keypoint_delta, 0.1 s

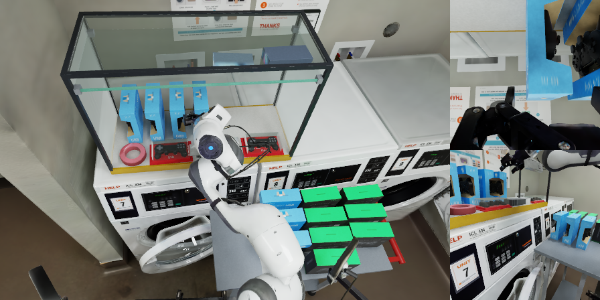R -32 800 740, -10 52 85, -99 0 -12, 85. Camera 1028, 5 81 58, 100 -7 0

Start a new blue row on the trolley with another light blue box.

R498507513494498501503498501
